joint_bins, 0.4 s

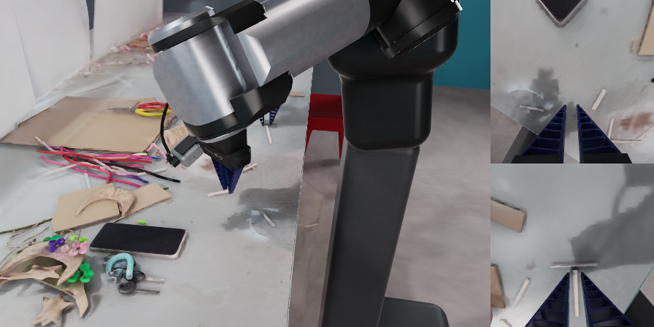R joints -52 -84 77 -129 -65 58 51, 218 -270 16, 0 -1 -100, -97 -25 0, 19. L joints -60 58 -69 -129 67 83 -47, 239 136 51, 0 0 -100, 78 -62 0, 17. Camera 71 831 520, 16 -85 -50, -98 -19 0

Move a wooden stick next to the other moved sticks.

135 147 118 117 142 148 152 46 137 137 137 124 129 129 137 46
